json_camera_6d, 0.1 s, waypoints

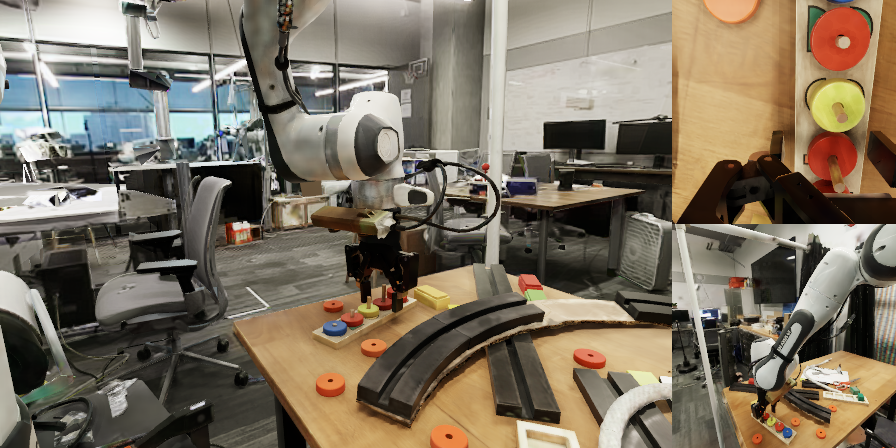R 77 137 700, 3 99 17, -71 -9 69, 60. Camera 305, -2 -98 -21
{"arm": {"position": [0.077, 0.137, 0.700], "rotation": [-0.700, 0.144, -0.700, -0.713, -0.093, 0.695], "gripper": 0.060}}

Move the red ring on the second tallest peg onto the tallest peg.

{"arm": {"position": [0.082, 0.133, 0.711], "rotation": [-0.691, 0.167, -0.703, -0.722, -0.115, 0.682], "gripper": 0.060}}
